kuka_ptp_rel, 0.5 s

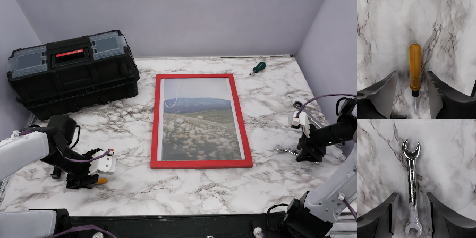R joints -38 104 57 -54 -34 -108, 246 -413 18, 21 54 -82, 92 -40 -3, 40. L joints -1 73 32 -47 28 89, 172 261 26, 1 -46 -89, -100 -1 -1, 44. Camera -115 0 707, 60 -1 -80, -3 -100 -1

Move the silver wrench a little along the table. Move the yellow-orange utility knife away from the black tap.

R: PTP_REL {A1 -0.16, A2 -0.75, A3 0.63, A4 -2.11, A5 -0.75, A6 0.12}
R: GRIP(33.9)
L: PTP_REL {A1 0.06, A2 -0.13, A3 0.74, A4 -0.70, A5 0.06, A6 0.20}
L: GRIP(38.6)
